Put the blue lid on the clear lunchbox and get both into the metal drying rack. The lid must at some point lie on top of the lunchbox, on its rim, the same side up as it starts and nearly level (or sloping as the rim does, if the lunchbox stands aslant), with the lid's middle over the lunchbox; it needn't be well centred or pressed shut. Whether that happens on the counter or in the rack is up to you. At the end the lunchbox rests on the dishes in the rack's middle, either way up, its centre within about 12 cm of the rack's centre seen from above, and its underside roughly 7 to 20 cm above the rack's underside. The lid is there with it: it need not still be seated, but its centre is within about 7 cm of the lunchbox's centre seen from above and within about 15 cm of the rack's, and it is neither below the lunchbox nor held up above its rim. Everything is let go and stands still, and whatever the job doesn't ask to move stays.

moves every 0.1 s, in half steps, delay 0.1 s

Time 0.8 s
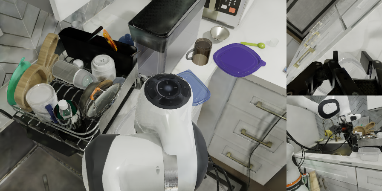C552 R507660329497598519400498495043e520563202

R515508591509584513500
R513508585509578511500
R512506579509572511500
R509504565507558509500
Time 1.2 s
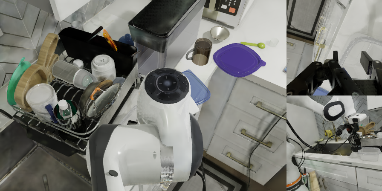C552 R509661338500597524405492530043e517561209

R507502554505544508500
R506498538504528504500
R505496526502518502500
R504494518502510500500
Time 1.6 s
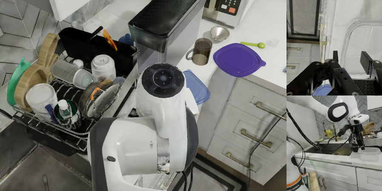C552 R510662344501597526413488548043e515561215

R505494514502506500500
R505494514
R505494512
R503496510
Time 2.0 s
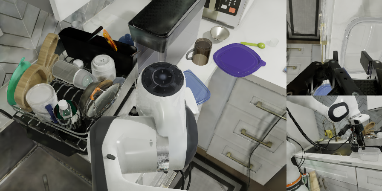C552 R510662345502596527415488550043e515561215

R501498508
R500500504
hold
hold
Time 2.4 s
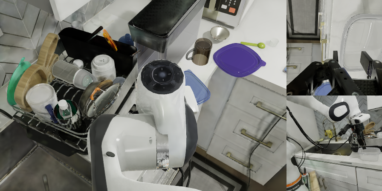C552 R510661346502596527415488551043e514561216

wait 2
R502516504
R503532510
R506556518500502500500
R506576521500504500500
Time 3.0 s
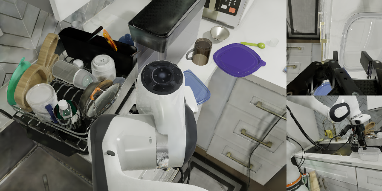C552 R510663347502596527415487551043e514561218

R508578519
R506572516498504500500
R505558510
R505546508
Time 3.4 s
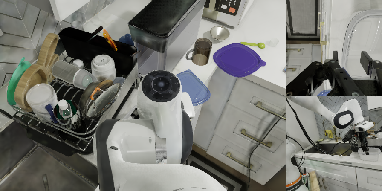C552 R511674351503596527416488553043e514562226

R504528504
R504514500
R502504498
hold
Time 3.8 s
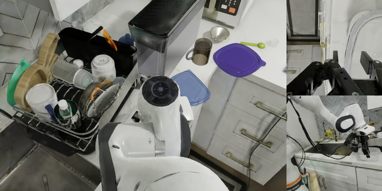C552 R511678352503596526416488553043e513563230

R502498496
R502498496
R502498496
R502498496
R502498496
R502498496
R500498496
R500498496
R498498496
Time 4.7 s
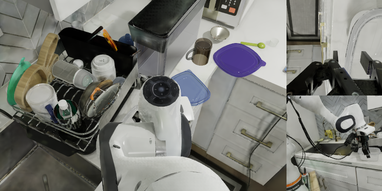C552 R512678352503596526416488553043e513563230

R498498496
R498498496500500500460
R498500496500500500460
R497500494500500500460
R498502496500500500469
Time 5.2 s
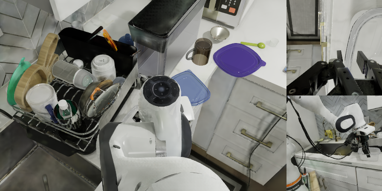C552 R512678352503596527416488553026e513563230

R500502496500502500478
R500500498500502500487
R502502498500500498489
R502504500500500498489
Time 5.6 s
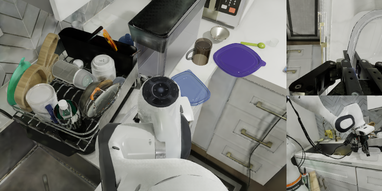C552 R511678351503596527417487554010e513562229

R502506500500500498489
R502506500
R502506500
R502506500
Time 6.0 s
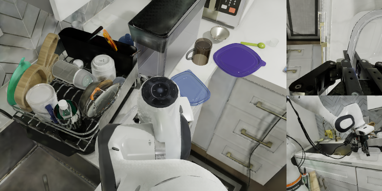C552 R511677351503596527417487554010e513562229

R502506500
R504484496
R503464494
R505422487504502500490
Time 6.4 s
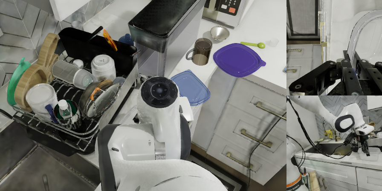C552 R511677351503596528417488554010e513562228

R504382481
R503336474508504501490
R503304470508504501490
R505288467510506501490
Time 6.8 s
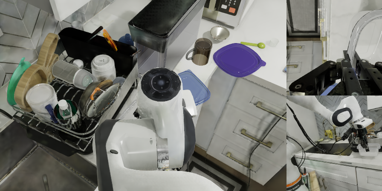C552 R512665350504595530417486554010e514562220

R505284467510506501490
R477300488512506501490
R449318509512506501490
R402378546510506499490
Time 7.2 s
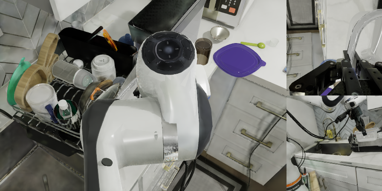C552 R511632347505592538419481556010e515562205

R365434578508504499490
R345484602506504499490
R337512619506504501490
R336522633508504503490
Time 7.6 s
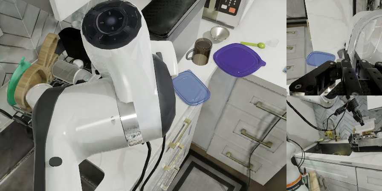C552 R495625353507590543420479557010e512562208

R337522637508504503490
R348516630508504503490
R357510623509504505490
R386502602507504505490
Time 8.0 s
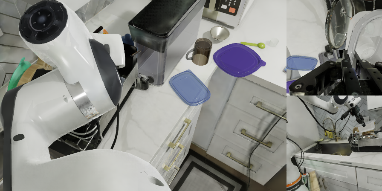C552 R473631368509588547421478557010e508562225

R408496586505502506490
R442488560
R464482542
R478480526
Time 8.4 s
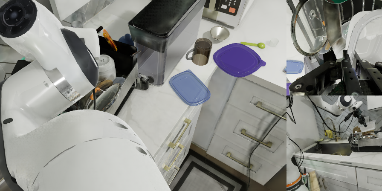C552 R461634378509587549422475557010e506565237

R484480518
R485480512
R487482509
R489488507
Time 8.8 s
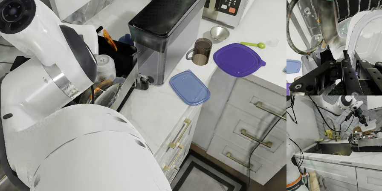C552 R460632380508586550422474557010e505565239

R492494505
R496500502
hold
hold
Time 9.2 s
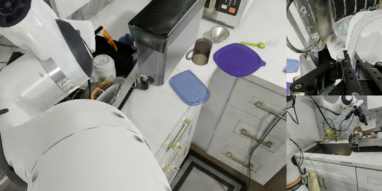C552 R459631381508587549422475557010e505566240

hold
hold
R500498496
R500498496
R500498496
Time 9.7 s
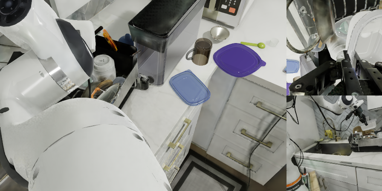C552 R459631381508587549422475557010e505566241

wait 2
R502498498
R495518507504498498490
R487540515508498497490
R482568524514496497490
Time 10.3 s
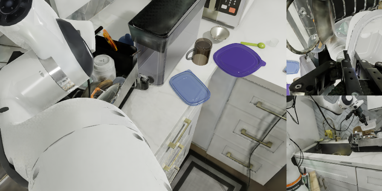C552 R459632381507587549422474558010e505566241

R477594534518496496490
R481596528516496496490
R484586520510496499490
R487566511508496499490
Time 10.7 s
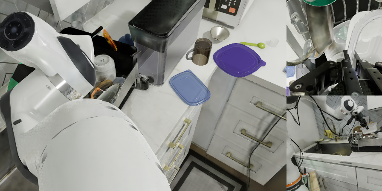C552 R456645385508585553422473556010e504568246

R493550507508496499490
R494530505508498499490
R496518502508498499490
R494510501506498499519
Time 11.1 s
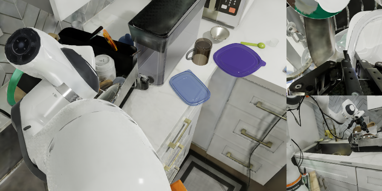C552 R456650385508584553422473556010e504569248

R494508501506496499519
R494508501506496499518
R496508500506496499510
R498508498506498497500
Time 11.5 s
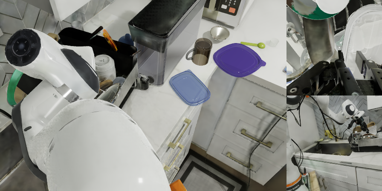C552 R456650386508584554421472555028e504569248

R498506498
hold
hold
hold
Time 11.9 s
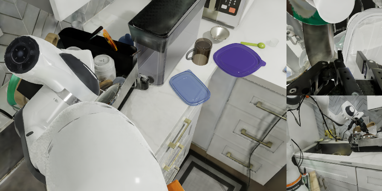C552 R455651385508583555421472554028e503569248

R504498500
hold
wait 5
R499482488
R498466476
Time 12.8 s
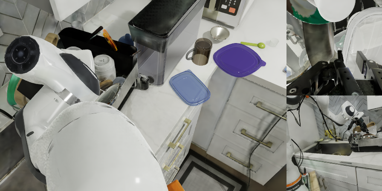C552 R455651386508583556421472554028e504569247

R510442457498498500500
R520424438496496498500
R562420419489484495500
R604422411485470491500
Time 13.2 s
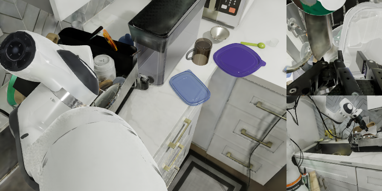C552 R456643382507582557420470553028e505566242

R644438413483462488505
R667454417483460488505
R672474431482456486500
R667490441481452488500
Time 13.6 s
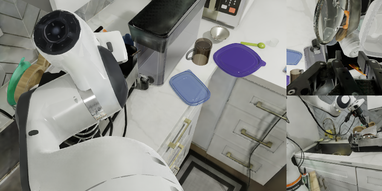C552 R480631372503585553411478539034e510562226

R656518474481448488500
R645540506481444488500
R627566544481444490500
R610584573481446490500
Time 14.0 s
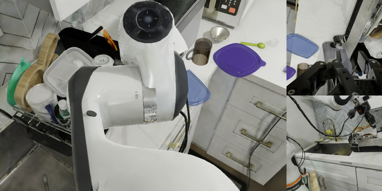C552 R504633369498588547404486522034e514562222

R598592601481448490500
R594596619483448492500
R595596627483450492500
R601596631483450492500
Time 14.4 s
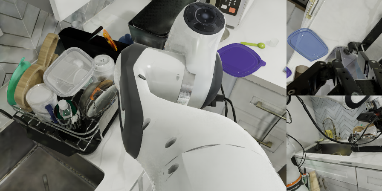C552 R525648379494592538400494499034e516565239

R604594632483450492500
R604592634485448493500
R602594635485448495500
R602596635485448495500
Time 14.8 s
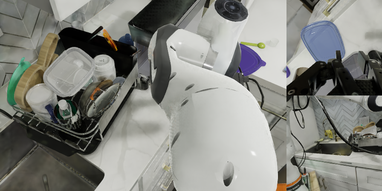C552 R541659391494595529402499481034e518574258

R591590628488452497500
R581584623490454499500
R556568603492462503500
R539554587494468505500
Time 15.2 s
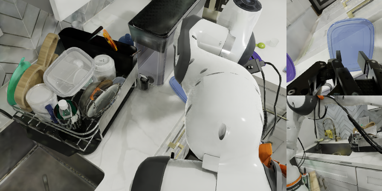C552 R559673405494598520408502461034e525592278

R515534565499476506500
R499518546501482506500
R489508531501486506500
R484502522501488508500
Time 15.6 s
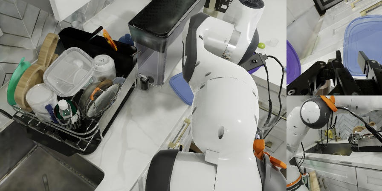C552 R563676411494598518410503456034e530605285

R483502516501490508500
R487506511501490508500
R489506513503492508500
R493498515503494506500
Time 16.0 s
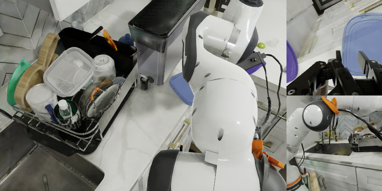C552 R561678412492598517412500453034e531607287

R495490513
R495486509
R494490505
R496494500
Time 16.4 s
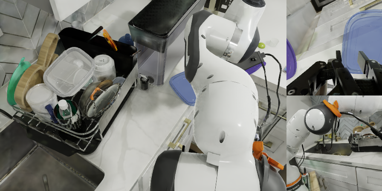C552 R561677413490598518413500452034e532610288

hold
R500502496
R500502496
R500502496
R500502496
R500502496
R500502496
R500502496
R500502496
hold
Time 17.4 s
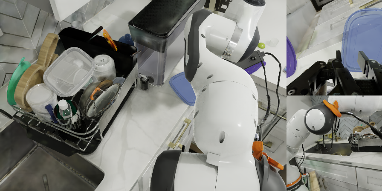C552 R561677413489598518413499451034e532610288

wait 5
R502496500
R500514502
R497530506
R495550511502498500500
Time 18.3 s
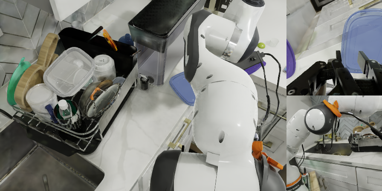C552 R560678413489598517413499451034e531610288

R494564517
R496562520
R496556522504496500500
R498546522504494500500
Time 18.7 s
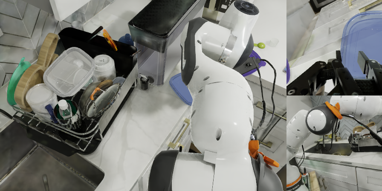C552 R559686413490598516412499452034e531611288

R498538522504494500500
R500526522506494499500
R500516522506496499500
R500510522506496501500
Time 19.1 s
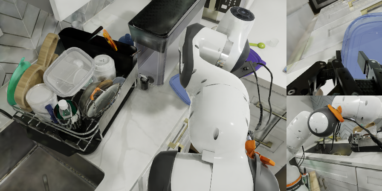C552 R559689413490598516413499451034e531613289

R500508520506496501500
R500508520506496501500
R500508520506496501500
R500508518
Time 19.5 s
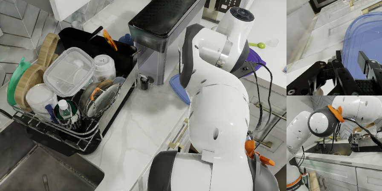C552 R559689414490598516413499450034e531613289

R501506514
R503504512
R505502508
R504502504
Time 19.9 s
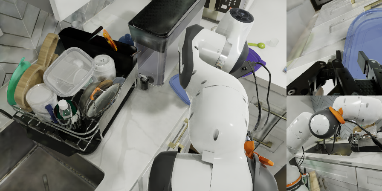C552 R559690415489598518414500449034e531615290

hold
hold
R498502496
R498502496
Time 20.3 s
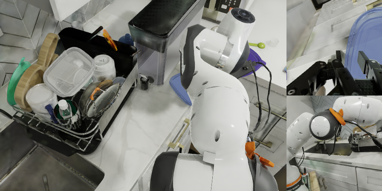C552 R559690416489598519414500449034e532616290

R497502494
R497502494
R497502494
R497502494
R497502494
R497502494498500500466
R497502494498500500466
R499502494498500498469
R502504496498500498478
